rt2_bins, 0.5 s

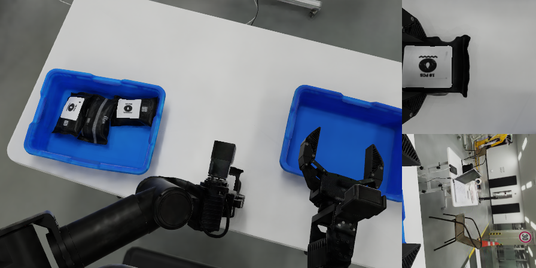R 452 -213 282, 98 -3 -18, -4 -99 -9, 103. L 312 -14 25, 26 -9 -96, 1 -100 9, 67. Camera 152 -1 1013, 29 8 -95, 25 -97 0

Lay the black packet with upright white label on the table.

0 128 128 128 128 128 128 0 129 128 123 127 128 126 39
